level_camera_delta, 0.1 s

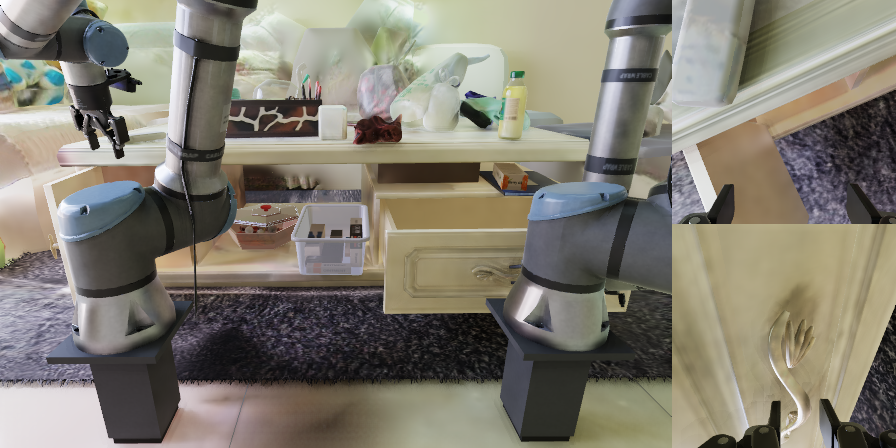R 377 382 762, -57 41 71, -1 86 -50, 30. L -543 145 955, -10 95 31, 90 22 -38, 76. Camera 493, 0 33 94, 100 1 0

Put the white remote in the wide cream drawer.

R500500500500500500499 L494434573490511489499
